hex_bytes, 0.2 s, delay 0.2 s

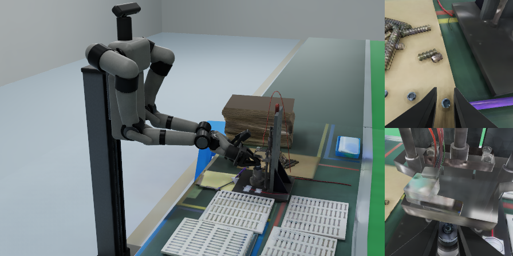R 263 759 1672, 93 36 -12, -13 -1 -99, 19. L 247 839 1851, 73 48 -48, -55 0 -84, 18. Base. Camera 868, 0 34 94, 100 0 0

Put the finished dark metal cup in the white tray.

8098008037FF80B804C5F7D38098097FA7ED7FBC71800800800
